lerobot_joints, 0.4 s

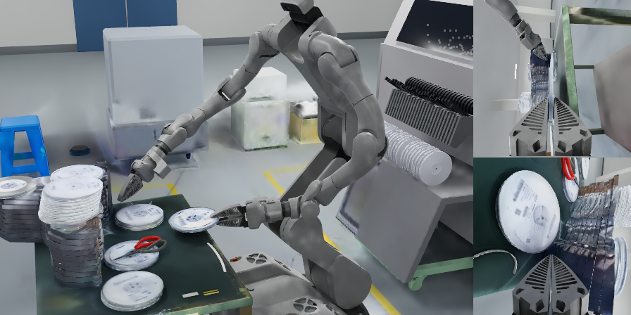R joints -47 -45 -30 -89 -53 0 18, 632 -228 57, 77 26 -58, 52 29 81, 0. L joints 67 40 58 -89 55 27 45, 381 75 51, 92 -39 -11, -11 4 -99, 13. Base. Camera 1114 1726 939, -42 -84 -34, -90 44 0
{"right_j1.pos": -46.5, "right_j2.pos": -45.0, "right_j3.pos": -30.0, "right_j4.pos": -89.4, "right_j5.pos": -52.6, "right_j6.pos": -0.5, "right_j7.pos": 17.8, "right_grip.pos": 0, "left_j1.pos": 67.1, "left_j2.pos": 39.9, "left_j3.pos": 58.3, "left_j4.pos": -88.9, "left_j5.pos": 54.6, "left_j6.pos": 27.1, "left_j7.pos": 44.6, "left_grip.pos": 11, "forward.pos": 0.0, "left.pos": 0.0, "turn_left.pos": 0.0}

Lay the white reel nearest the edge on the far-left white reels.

{"right_j1.pos": -46.5, "right_j2.pos": -45.0, "right_j3.pos": -30.0, "right_j4.pos": -89.4, "right_j5.pos": -52.6, "right_j6.pos": -0.5, "right_j7.pos": 17.8, "right_grip.pos": 0, "left_j1.pos": 67.9, "left_j2.pos": 41.5, "left_j3.pos": 57.7, "left_j4.pos": -91.7, "left_j5.pos": 55.0, "left_j6.pos": 27.5, "left_j7.pos": 45.1, "left_grip.pos": 0, "forward.pos": -0.1, "left.pos": 0.1, "turn_left.pos": 0.0}
